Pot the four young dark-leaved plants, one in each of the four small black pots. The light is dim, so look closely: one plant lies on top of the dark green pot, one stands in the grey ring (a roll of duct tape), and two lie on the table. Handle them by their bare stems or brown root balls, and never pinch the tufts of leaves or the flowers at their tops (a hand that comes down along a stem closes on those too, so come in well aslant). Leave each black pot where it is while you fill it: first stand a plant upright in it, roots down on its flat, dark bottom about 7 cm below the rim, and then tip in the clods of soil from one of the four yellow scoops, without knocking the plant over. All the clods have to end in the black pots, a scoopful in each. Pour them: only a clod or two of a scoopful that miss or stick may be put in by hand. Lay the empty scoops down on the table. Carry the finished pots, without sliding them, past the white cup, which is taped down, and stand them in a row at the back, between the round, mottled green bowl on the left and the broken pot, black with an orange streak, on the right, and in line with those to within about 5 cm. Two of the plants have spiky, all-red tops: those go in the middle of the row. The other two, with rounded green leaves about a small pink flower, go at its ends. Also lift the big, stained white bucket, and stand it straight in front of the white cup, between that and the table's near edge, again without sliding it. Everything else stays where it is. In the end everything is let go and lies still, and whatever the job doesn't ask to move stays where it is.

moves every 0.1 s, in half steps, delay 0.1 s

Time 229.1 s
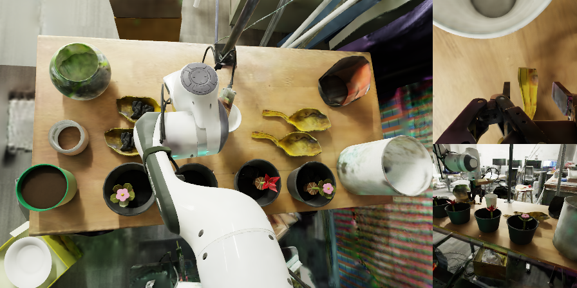C575 R515700300501600500471500404050e534583194

R494526510
R494520510
R494514510
R494512510
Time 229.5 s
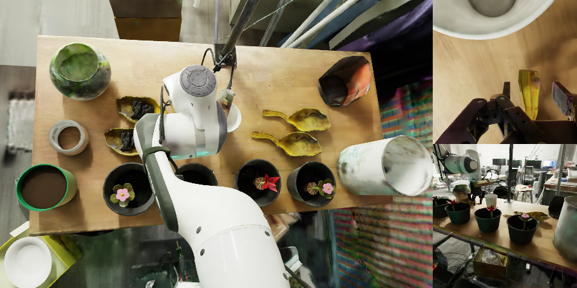C575 R515703300501600500471500404050e533584195

R494510510
R494510510
R496508509
R496504509
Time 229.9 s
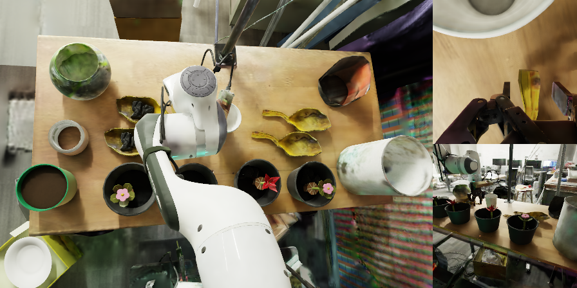C575 R514704300500600499471500404050e534584195

R498500509
R497498505
hold
hold
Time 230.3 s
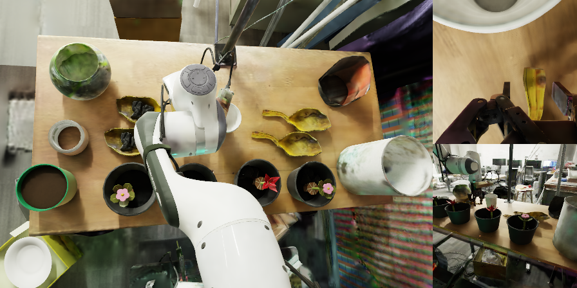C575 R514704301500600500471500404050e534585196

hold
R501500496
R501500496
R501500496
R501500496
R501500496
R501500496
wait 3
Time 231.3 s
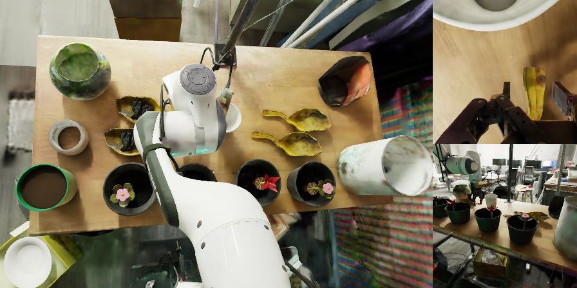C575 R514704301500600499471499404050e534585196

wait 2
R502498500502500500460
R500498500502500500460
R500498500502500500460
R500498500502500500464
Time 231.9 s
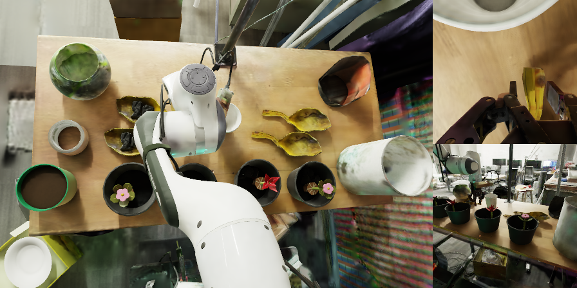C575 R514704301500600499471499404032e534585196

R502498500502500500473
R502498500502500500473
R502498500502500500473
hold
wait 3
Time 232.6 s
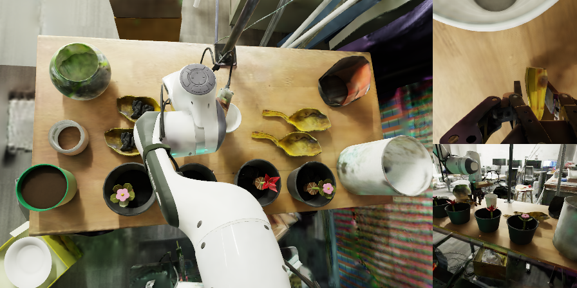C575 R514704301500600499471500404027e534585196

R502484498
R502468498
R502440498
R503418497
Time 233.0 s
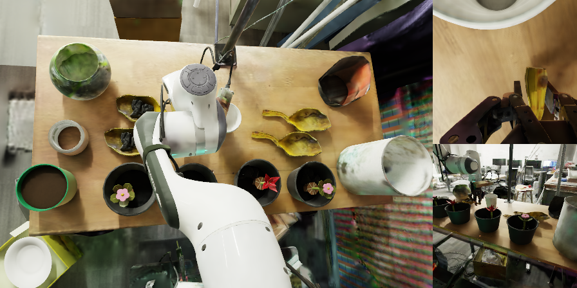C575 R514702302500600501471501404027e534584195

R508402492498496498490
R512394489496492499490
R516394490495488497490
R519396494495484497490
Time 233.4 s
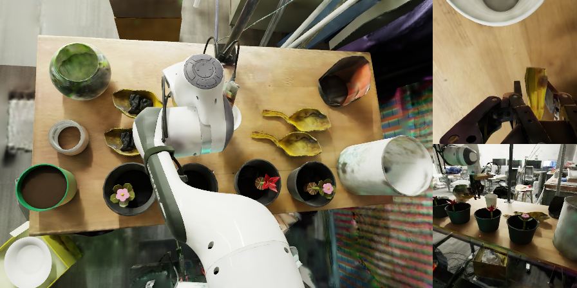C575 R514689301499600502473502404027e536579191

R534404494495480497490
R546412496495476497490
R569428495495470497490
R583442493495466497490
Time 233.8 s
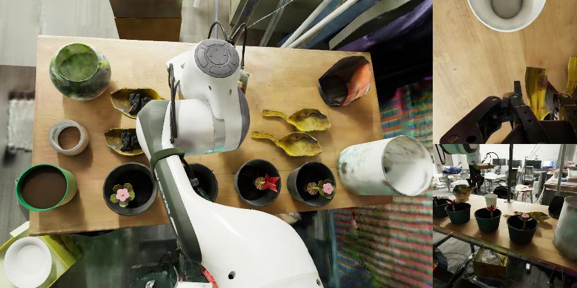C575 R517675300499600502482502402027e540575186

R595458493495464497490
R598470490495464497490
R601484485495464497490
R600490479495464497490
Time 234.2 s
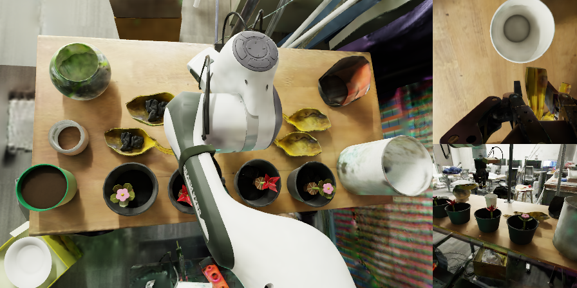C575 R531669300499600502499502400027e544572183

R597494478495464497490
R597494478496462499490
R598494480496462499490
R598496480498462498490
